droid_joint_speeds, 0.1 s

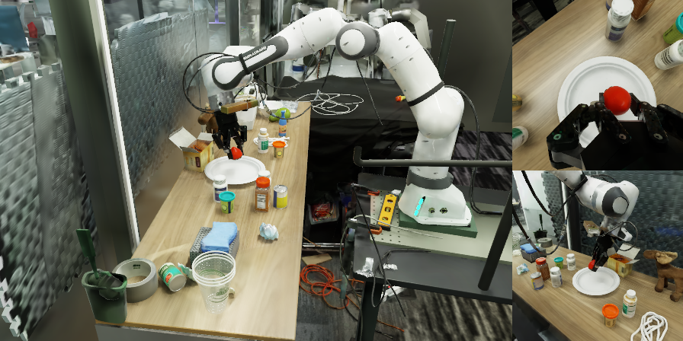R joints -13 42 12 -80 5 102 29, 637 11 83, -33 25 -91, 55 83 3, 39. Camera 201 1320 769, 23 -85 -48, -96 -27 0

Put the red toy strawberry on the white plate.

[0.00, 0.07, 0.00, -0.02, -0.03, 0.11, -0.01, 1.00]
